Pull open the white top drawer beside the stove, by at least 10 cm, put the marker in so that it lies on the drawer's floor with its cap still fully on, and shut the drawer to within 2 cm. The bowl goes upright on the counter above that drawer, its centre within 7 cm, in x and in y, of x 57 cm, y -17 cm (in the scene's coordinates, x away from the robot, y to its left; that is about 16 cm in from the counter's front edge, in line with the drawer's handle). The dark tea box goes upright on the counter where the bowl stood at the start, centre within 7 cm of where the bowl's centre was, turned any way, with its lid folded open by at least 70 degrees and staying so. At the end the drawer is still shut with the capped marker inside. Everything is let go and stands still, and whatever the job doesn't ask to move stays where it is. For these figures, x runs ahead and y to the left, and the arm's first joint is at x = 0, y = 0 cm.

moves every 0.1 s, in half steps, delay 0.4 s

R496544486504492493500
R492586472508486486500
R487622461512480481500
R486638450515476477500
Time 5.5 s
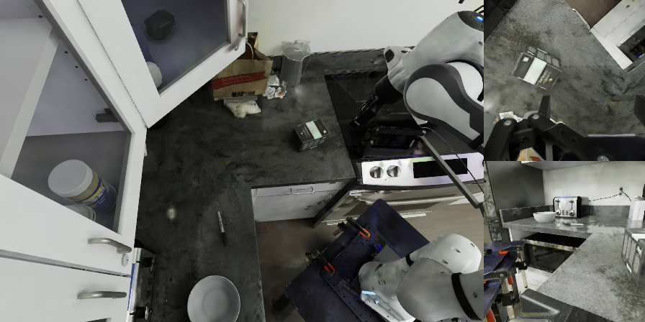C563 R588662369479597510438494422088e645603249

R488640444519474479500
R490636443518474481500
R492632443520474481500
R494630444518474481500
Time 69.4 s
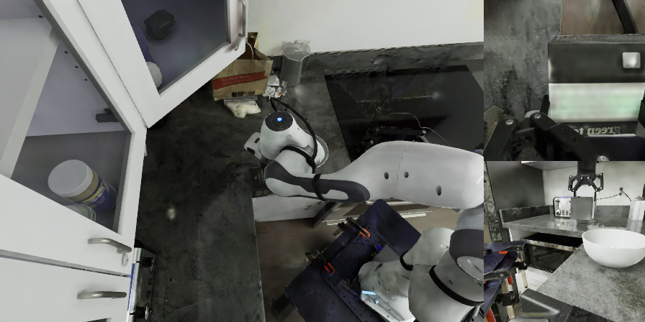C563 R523723338502600498515498401086e606604274

R449520363505512504490
R449520365503512503490
R446522367503512505490
R441526369503510505490
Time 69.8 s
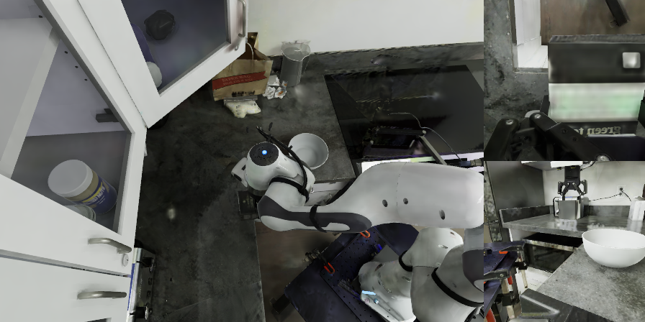C563 R512726317502600498511498401086e606604270

R439532371503510503490
R434534371503512503490
R430532372503512503490
R426532373501512502490
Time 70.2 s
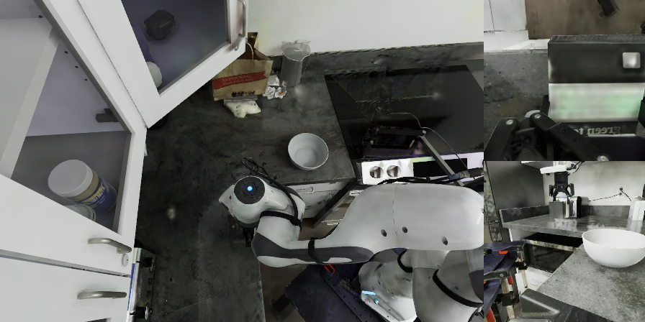C563 R503727295502600499505499400086e603604267

R423532374501510502490
R421532374501510502490
R423538381501510502490
R427544384501508502490
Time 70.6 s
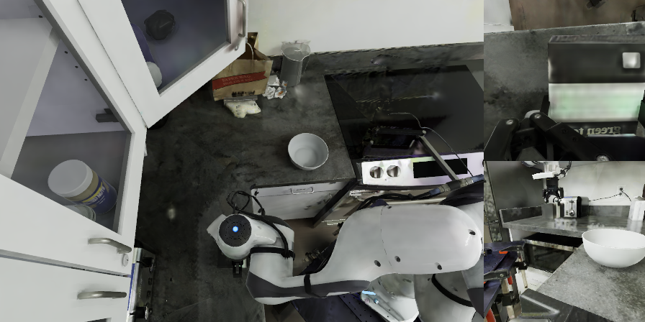C563 R495730274501600499500499400086e598606264

R434554401502506501490
R439562413
R454558444
R469550472
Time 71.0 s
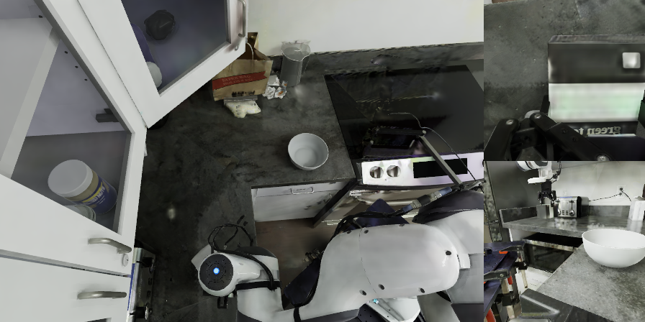C563 R485733254501600499496499400086e589609261

R479538494
R487526502
R491516503503502505514
R493512504
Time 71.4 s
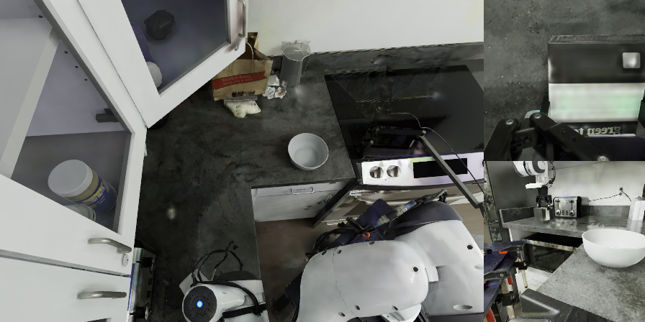C563 R479740242502600499494499400086e581614258

R493510502
R495512503
R497512503
R499512502
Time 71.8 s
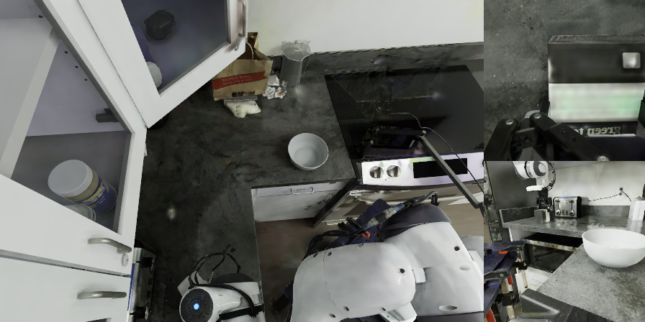C563 R478741242502600499494499400088e579615258

R502512501
R504508499
R504504499
R504500501
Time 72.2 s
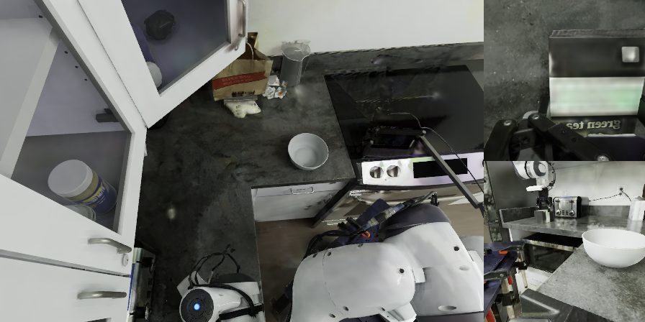C563 R477742243500600500493500400088e579615258

R504490501
R504482501
R504480501
R504478501
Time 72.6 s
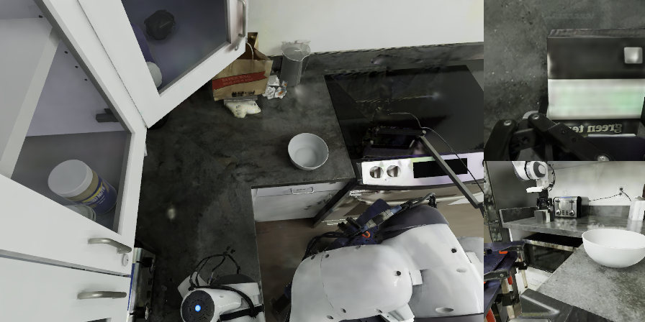C563 R477743242500600500493500400088e578616258

R504478501
R504480501
R506482502
R506484502
R506484502
R506484502
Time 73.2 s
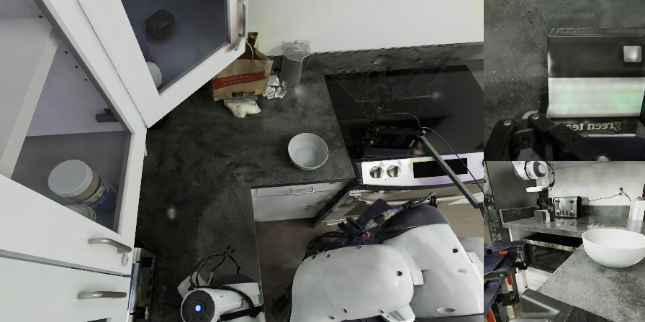C563 R477742243500600500493500400088e579615258

R506486500
R508490500
R510496501
R510500501
R506502500
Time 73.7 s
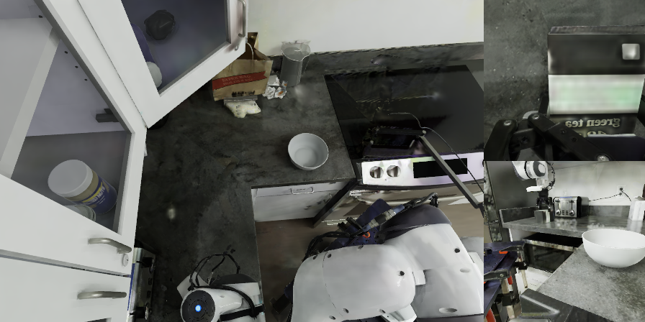C563 R476741243499600500493500400088e579615258

R504502499
hold
hold
hold
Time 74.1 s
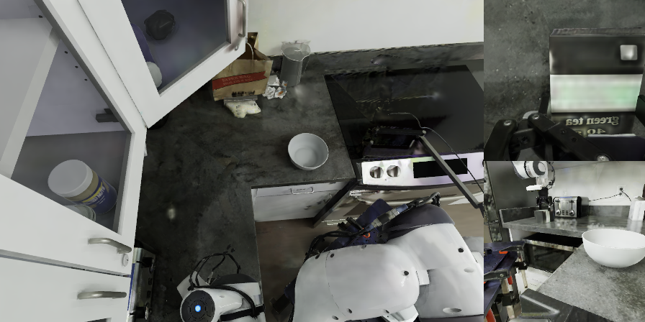C563 R477740243500600500493500400088e580615258

R501498498
R501494498
R501494498
R501494498
R501496498
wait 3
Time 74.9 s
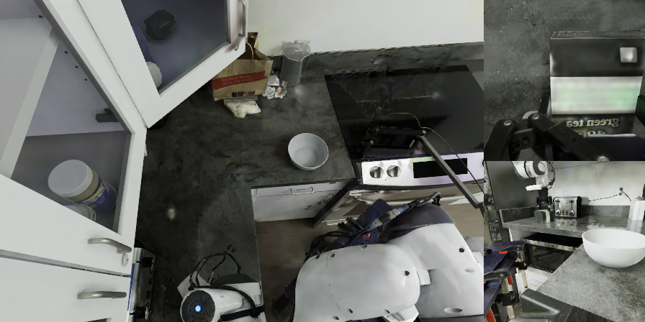C563 R478740243500600501493501400088e580614258

hold
hold
R498498499
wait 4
R500500500500498500492
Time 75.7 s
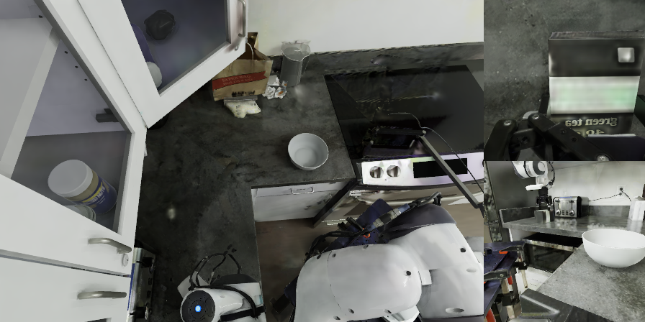C563 R478739243500600500493500400088e580614258

R500500500500498500492
R500500500500498500493
R500500500500500500495
R500500500500500500495
R500500500500500500495
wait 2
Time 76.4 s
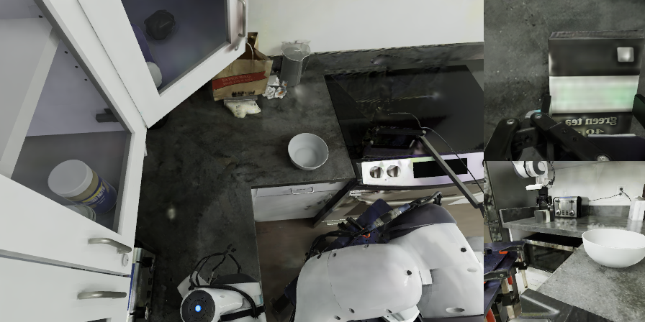C563 R478739243500600500494500400085e581614258

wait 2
R500498500492500500490
R498494499483500501490
R499490502477500501490
R499490502472500502490
R499488502470500503490
R501488502470500503490
R501492502480500504490
R501496502489500503490
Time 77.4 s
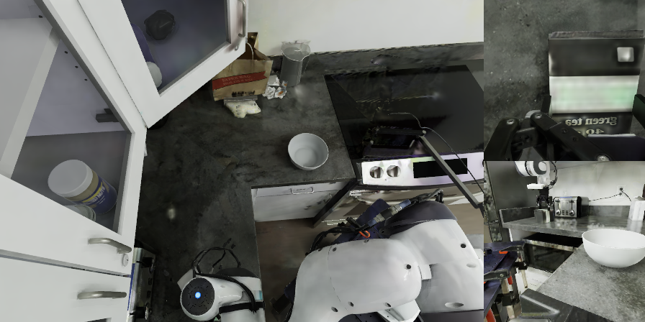C563 R477738242500599489493489401085e581614260

hold
R503500497
R503500497
hold
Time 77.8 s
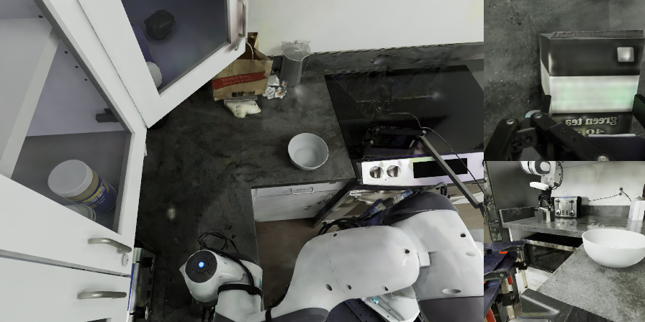C563 R477737243499597476494476403085e582614263

hold
hold
hold
hold
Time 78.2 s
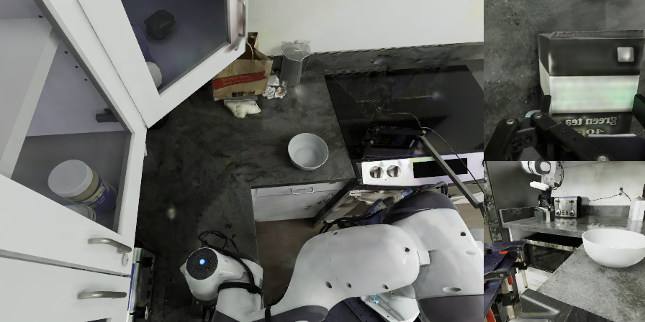C563 R477737242499597475494475403085e582613263

R497500503
R497500503
R495500503
R495496503489500501490
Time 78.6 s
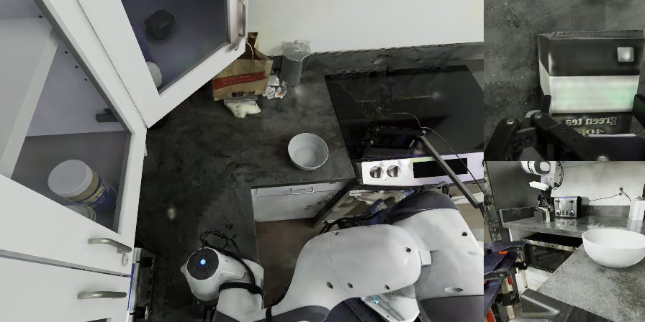C563 R478736242499597475494475403085e582613264

R498492501477500501490
R497488503468500503490
R500486506464500502490
R503486503462498501490
R504486499460496500490
R503486497458494500490
R501486496458494500490
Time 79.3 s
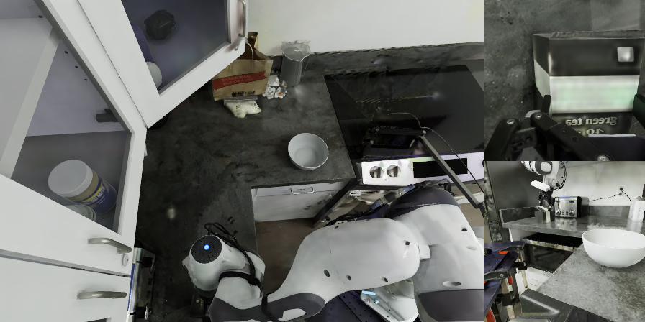C563 R477735243496593463493462408085e583613266

R497488495458496500490
R493490496456496499490
R489490497456496499490
R484490497454494501490
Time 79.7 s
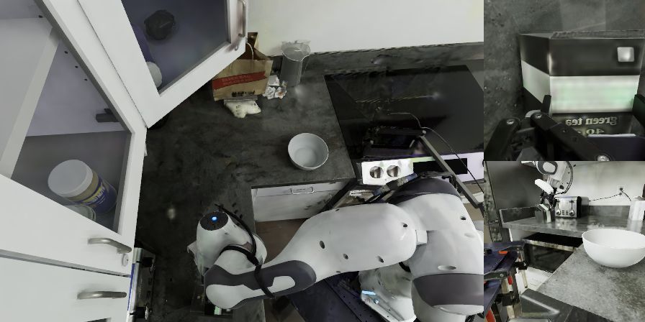C563 R479732245494584446494445417085e583613271

R482490499454494501490
R479490500454496501490
R479490502454496501490
R479488502453496503490
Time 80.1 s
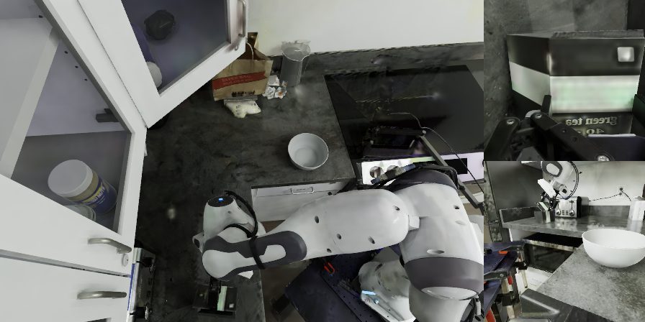C563 R480730245494572430494430429085e582615276

R480488504453496503490
R480490504453496503490
R481490507453496503490
R481492509451496502490
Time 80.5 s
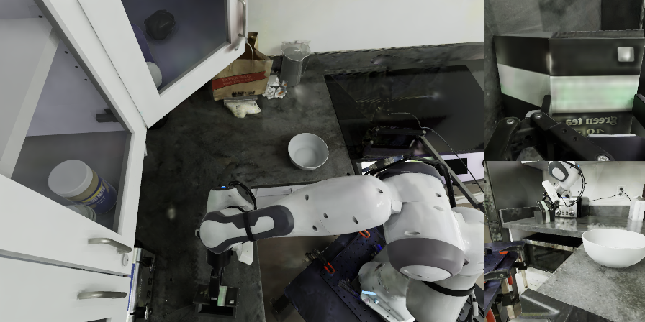C563 R480729246493556417495417444085e579619282

R481492509453496503490
R483494509455496503490
R483496509461496503490
R483496507466494502490
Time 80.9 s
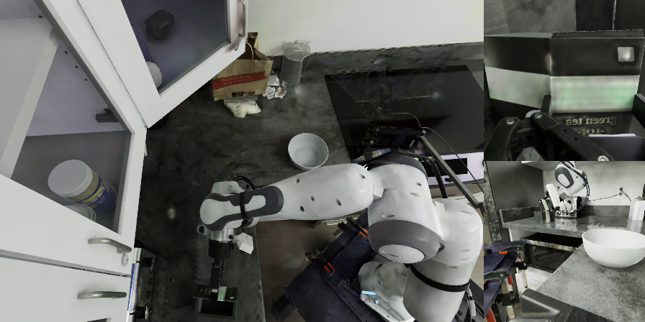C563 R480727248492538408497407462085e576625290

R484496506475494501490
R484496504479496500490
R485496502485496500490
R487496500489496501490
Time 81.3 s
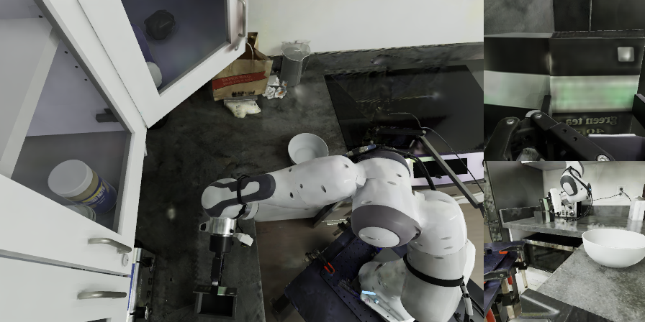C563 R480726249492521403498402479085e573631296

R489498501492496500490
R491498502492496500490
R493500502494496500490
R495504503
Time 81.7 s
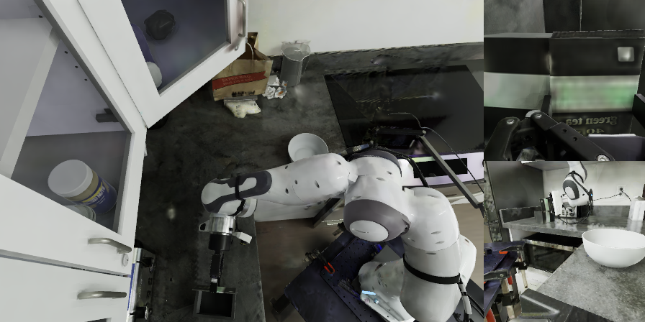C563 R479726249492516402499401484085e572635299

R498504501
hold
hold
R504500499
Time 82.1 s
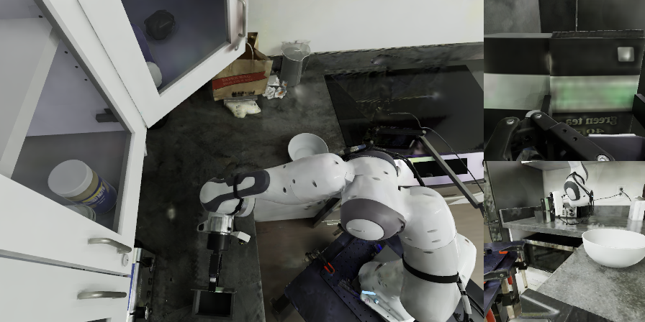C563 R478726249493512401500401488085e571637299

R504500499
R504500499
R504500499
R504500499
